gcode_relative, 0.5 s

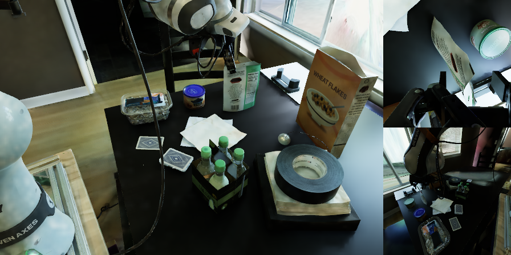R 689 239 195, 39 9 -92, 46 84 28, 62. Camera 158 -402 621, 37 66 -65, 86 -52 -3

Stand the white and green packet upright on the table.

G91 G1 X-8.2 Y-2.0 Z17.0 A0.0 B0.0 C0.0 S61.8
